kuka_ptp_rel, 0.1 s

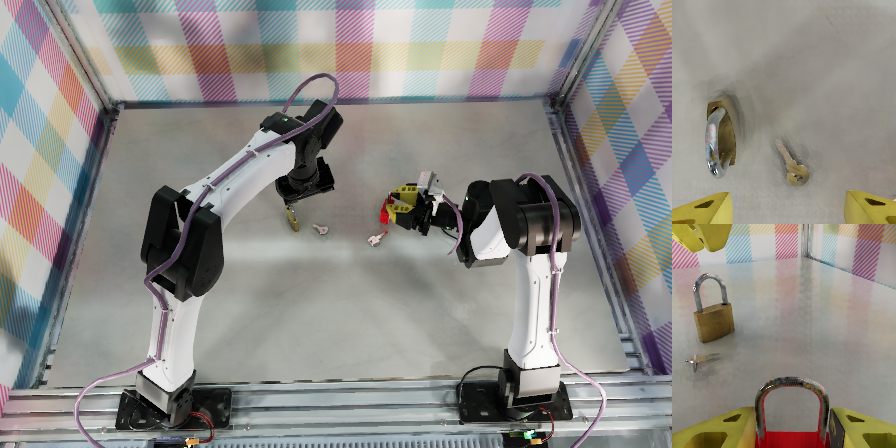R joints 6 130 45 79 -62 -5, 405 -116 67, 37 93 -6, 93 -37 0, 29. L joints -34 120 108 -64 -7 -50, 395 66 122, 25 -3 -97, 29 -95 10, 44. Camera -174 22 948, 51 -1 -86, -2 -100 0

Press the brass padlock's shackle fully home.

R: GRIP(0.0)
L: PTP_REL {A1 0.48, A2 1.11, A3 2.11, A4 -1.94, A5 0.20, A6 -0.68}
L: GRIP(44.8)
